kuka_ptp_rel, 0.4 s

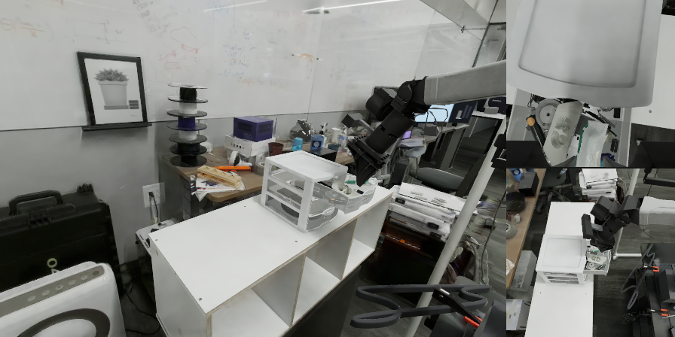R joints -19 104 88 -50 -15 -26, 387 -106 170, 45 12 -88, 18 -98 -4, 29. Camera 110 530 430, 71 -60 -37, -62 -78 8

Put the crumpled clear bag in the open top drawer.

PTP_REL {A1 0.62, A2 2.24, A3 1.87, A4 0.40, A5 0.26, A6 0.48}
GRIP(8.0)
